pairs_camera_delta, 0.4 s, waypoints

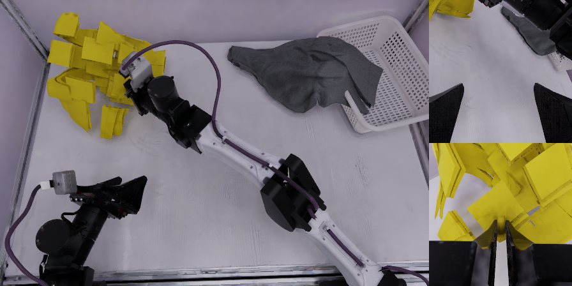R -218 -138 831, -75 -51 42, 65 -70 30, 9. L -195 83 720, 30 -82 49, 77 -9 -64, 88. Camera 856, -1 -40 -92

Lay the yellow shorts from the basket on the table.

R: position x=+0 y=-11 z=-13 rotation rx=+2.0 ry=-1.8 rz=+1.2 grip=-9 | L: position x=+0 y=+0 z=+0
